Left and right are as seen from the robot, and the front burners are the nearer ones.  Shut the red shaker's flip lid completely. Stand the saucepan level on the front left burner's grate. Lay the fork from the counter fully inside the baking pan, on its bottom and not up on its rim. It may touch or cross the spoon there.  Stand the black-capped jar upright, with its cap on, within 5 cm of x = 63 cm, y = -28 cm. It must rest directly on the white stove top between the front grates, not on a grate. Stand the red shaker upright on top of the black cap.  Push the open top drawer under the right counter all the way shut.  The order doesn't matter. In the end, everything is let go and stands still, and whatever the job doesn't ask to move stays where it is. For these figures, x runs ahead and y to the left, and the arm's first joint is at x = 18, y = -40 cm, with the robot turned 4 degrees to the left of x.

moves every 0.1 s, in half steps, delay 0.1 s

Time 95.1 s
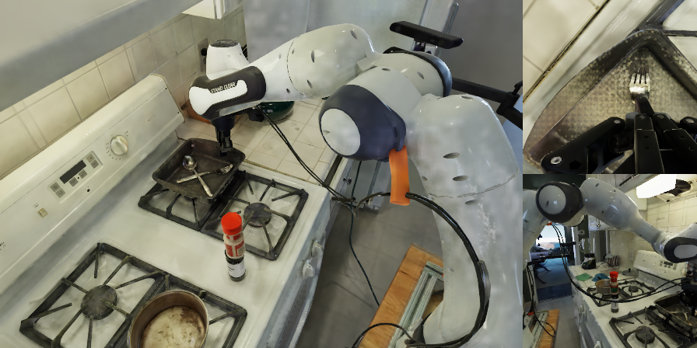C545 R470672446491600498529501404000e545566357

R607496472493520519500
R605494472493520519500
R606494474495522519500
R606494474495522519500
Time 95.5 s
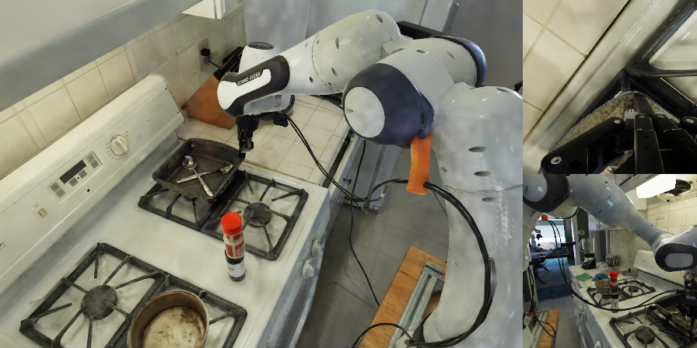C545 R484674448482598497520500402000e553559357

R604494475497522520500
R604496475497522520500
R603496477497522520500
R601496477499520518500
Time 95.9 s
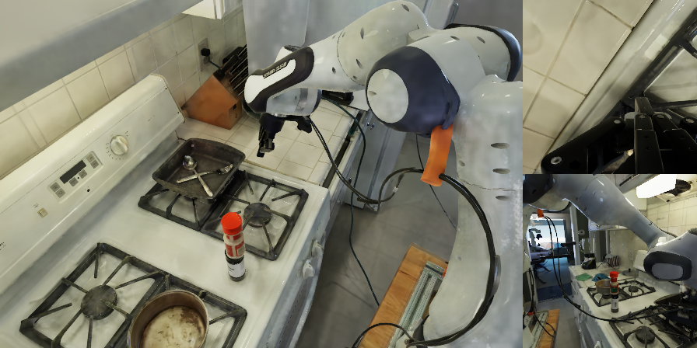C545 R499675449473596497510500401000e561554356

R603496479499522518500
R603494479499522518500
R600494481499522518500
R600494481501522519500
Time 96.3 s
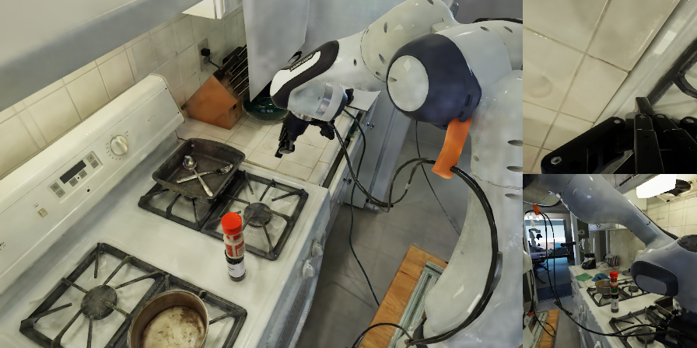C545 R513676450465594499500499400000e568551356

R602496483502522517500
R598496482502522517500
R600496483502522517500
R599496485504522518500
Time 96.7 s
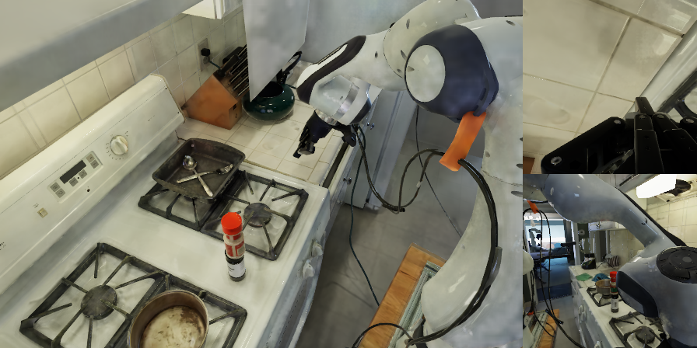C545 R527678452457590504490499400000e574550356

R597496484504522518500
R597496486504522516500
R597496486504524516500
R593494485504522516500
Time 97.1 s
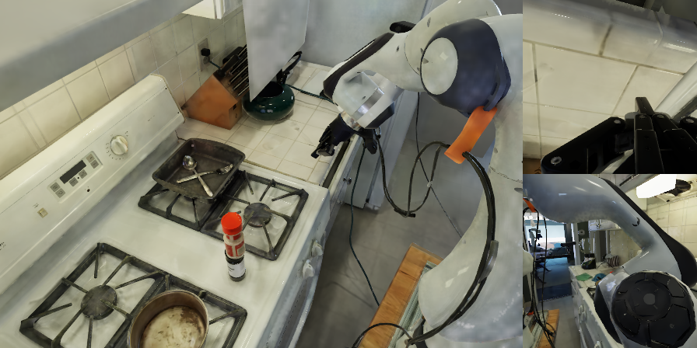C545 R542679454450586510480500402000e580549356

R591500483504522518500
R589504482504520518500
R584516481503520519500
R581528482503518519500
